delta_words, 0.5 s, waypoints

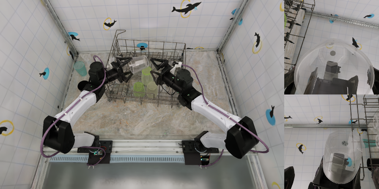R 29 619 505, -71 -1 71, -1 100 1, 95. L -81 637 526, 84 6 54, -5 -98 20, 84. Camera 954, -3 87 49, 100 4 0

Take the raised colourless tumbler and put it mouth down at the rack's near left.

R up 4 away 1 tipaway 1 open 1 L left 1 up 17 near 1 tipaway 3 tipright 1 close 42
